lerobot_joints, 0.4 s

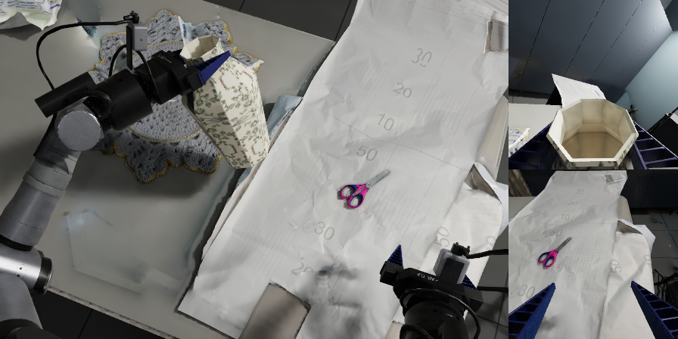R joints -11 -6 -7 -137 -14 86 -92, 444 -217 156, 81 13 -57, 14 -99 -3, 103. L joints -22 47 7 -91 99 31 107, 592 284 301, 89 -46 -1, -38 -75 54, 71. Camera 150 -7 1053, 32 16 -93, 43 -90 0
{"right_j1.pos": -11.1, "right_j2.pos": -6.4, "right_j3.pos": -7.4, "right_j4.pos": -137.5, "right_j5.pos": -14.4, "right_j6.pos": 86.2, "right_j7.pos": -92.2, "right_grip.pos": 100, "left_j1.pos": -22.5, "left_j2.pos": 46.9, "left_j3.pos": 6.9, "left_j4.pos": -90.9, "left_j5.pos": 99.0, "left_j6.pos": 30.9, "left_j7.pos": 106.8, "left_grip.pos": 69}

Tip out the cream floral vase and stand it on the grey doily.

{"right_j1.pos": -11.1, "right_j2.pos": -6.4, "right_j3.pos": -7.4, "right_j4.pos": -137.5, "right_j5.pos": -14.4, "right_j6.pos": 86.2, "right_j7.pos": -92.2, "right_grip.pos": 100, "left_j1.pos": -23.6, "left_j2.pos": 49.2, "left_j3.pos": 8.0, "left_j4.pos": -84.4, "left_j5.pos": 89.2, "left_j6.pos": 22.7, "left_j7.pos": 118.0, "left_grip.pos": 30}
